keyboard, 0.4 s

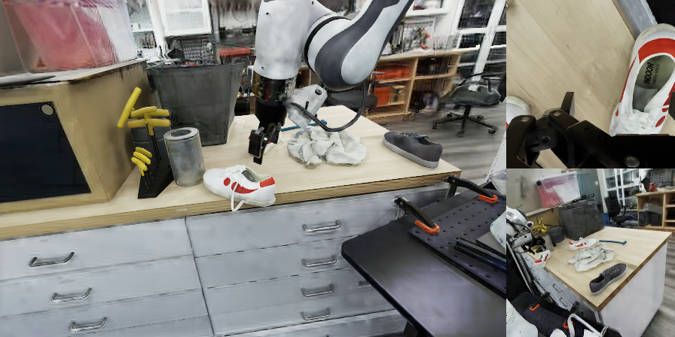R 13 265 588, -12 95 30, -49 20 -85, 88. Camera 384, -3 47 88, 100 7 0

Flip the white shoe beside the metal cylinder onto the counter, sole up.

> a7 f11 s26 i2 j13
